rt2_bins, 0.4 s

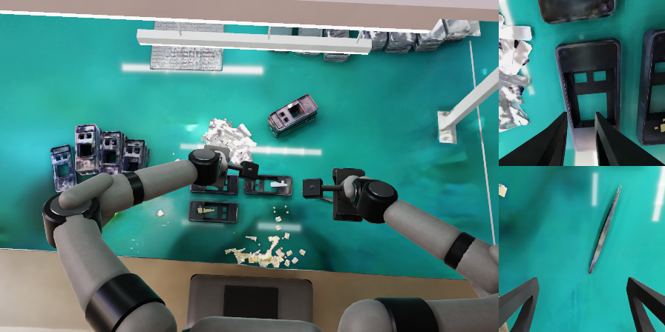R 340 -189 122, 0 8 -100, 100 2 0, 75. L 403 121 45, -1 0 -100, -100 10 1, 23. Camera 76 19 1169, 31 1 -95, 7 -100 1

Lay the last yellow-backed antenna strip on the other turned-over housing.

0 128 128 128 128 128 128 40 165 123 129 128 128 102 184
